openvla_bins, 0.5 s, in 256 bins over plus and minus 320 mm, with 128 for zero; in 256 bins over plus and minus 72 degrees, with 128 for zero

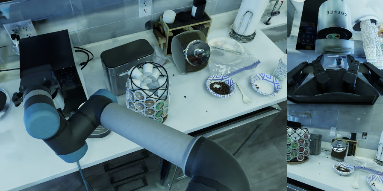R -361 -34 778, -44 -34 83, -86 41 -30, 62. Camera 982, 0 -58 -81

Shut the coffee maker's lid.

128 133 133 128 128 128 185
